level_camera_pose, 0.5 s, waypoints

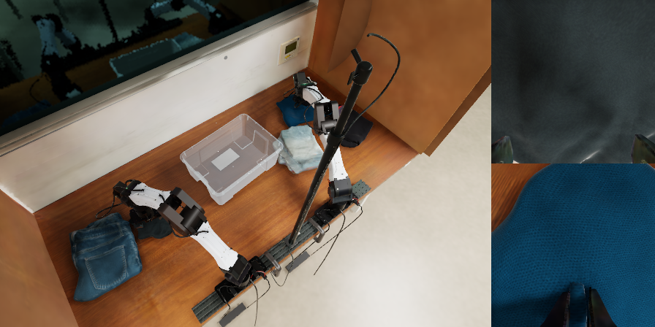R 321 1211 1241, 28 79 54, 88 1 -48, 10. L -387 1194 536, -1 100 1, 89 0 46, 71. Camera 1248, 0 82 57, 100 0 0
R580803560528579554588501452010 L403798384499600501589500546071

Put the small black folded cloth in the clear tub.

R581784558528577557588504453000 L405803383501600500589499546070
